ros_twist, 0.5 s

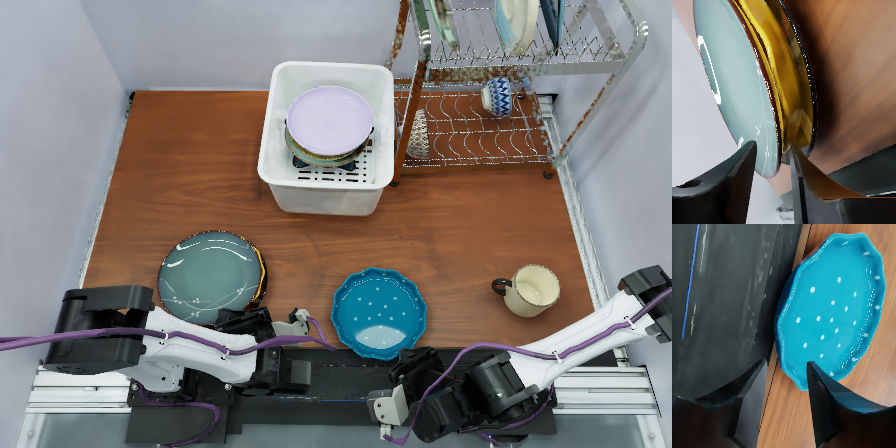R 36 -115 67, 40 58 -71, 75 24 62, 34. L 121 223 65, 79 21 -58, -53 -25 -81, 28. Camera -160 19 971, 48 -1 -88, 0 -100 1

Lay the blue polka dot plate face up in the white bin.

right_twist: {linear: {x: -0.001, y: 0.000, z: -0.001}, angular: {x: 0.00, y: 0.00, z: 0.00}}
right_gripper: {position: 0.034}
left_twist: {linear: {x: 0.000, y: -0.001, z: 0.000}, angular: {x: -0.01, y: 0.00, z: 0.00}}
left_gripper: {position: 0.000}
